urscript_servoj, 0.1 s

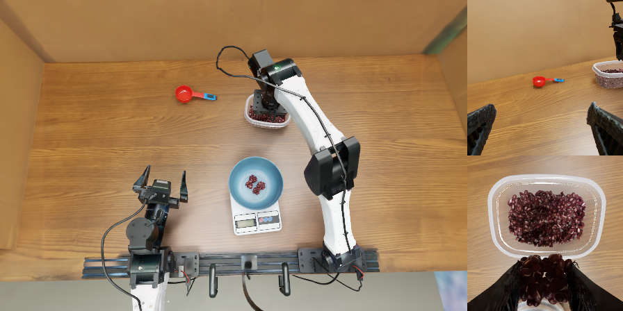R joints 23 132 128 -80 6 31, 453 -78 136, 18 -5 -98, -14 -99 3, 41. L joints 1 1 1 -3 9 9, 242 223 185, 99 -15 -7, -15 -98 -15, 91. Camera 29 36 903, 34 0 -94, -3 -100 -1
servoj([0.4084, 2.3047, 2.2371, -1.3894, 0.1055, 0.5430]) # right
rq_move(141) # right
servoj([0.0094, 0.0111, 0.0109, -0.0601, 0.1497, 0.1547]) # left
rq_move(0) # left

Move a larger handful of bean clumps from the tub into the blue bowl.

servoj([0.4650, 2.0573, 1.9318, -1.2866, 0.0761, 0.3586]) # right
rq_move(149) # right
